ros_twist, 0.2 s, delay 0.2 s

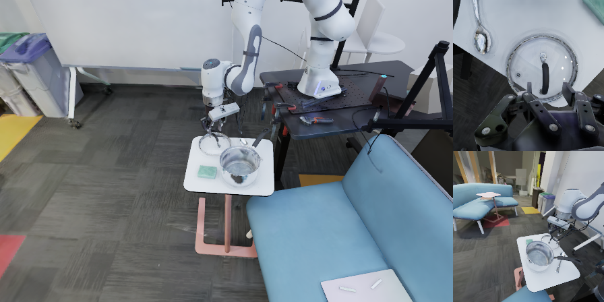R 546 132 98, 0 0 -100, 94 35 -1, 50. Camera 662 1035 873, -13 -69 -71, -98 19 0

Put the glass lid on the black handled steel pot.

twist: {linear: {x: 0.001, y: -0.002, z: -0.030}, angular: {x: 0.00, y: 0.00, z: 0.00}}
gripper: {position: 0.050}
